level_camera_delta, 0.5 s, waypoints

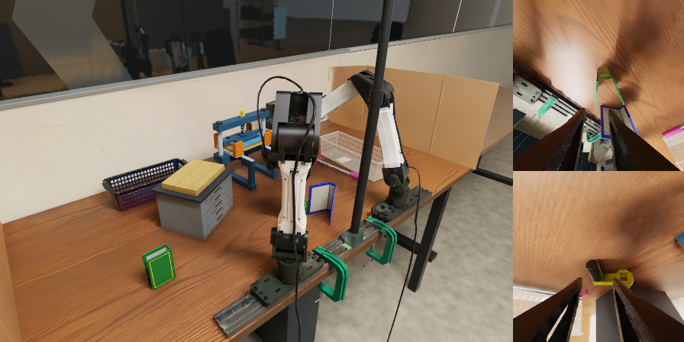R 185 605 1165, 5 94 34, -96 -5 26, 41. L 123 497 837, 1 100 0, 12 0 99, 33. Camera 646, 0 47 88, 100 1 0

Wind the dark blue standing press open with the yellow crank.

R504517509504494496492 L500500500500500500499
